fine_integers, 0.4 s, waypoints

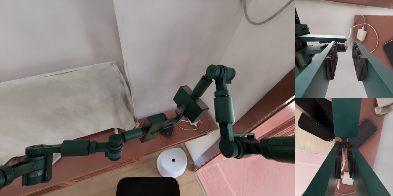R 409 -158 197, -16 30 -94, 89 46 0, 10. L 393 -124 199, 43 -84 -35, -15 31 -94, 23. Base. Camera 63 -3 832, 61 0 -79, -1 -100 -1
40875,-15811,19724,-14787,-24188,-2542,960,39315,-12439,19857,-5442,23109,-16077,2251,0,0,0

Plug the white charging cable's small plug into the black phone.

40896,-15810,19801,-14868,-24175,-2541,0,39197,-11973,20165,-5559,23077,-15993,2206,-8,-9,-2
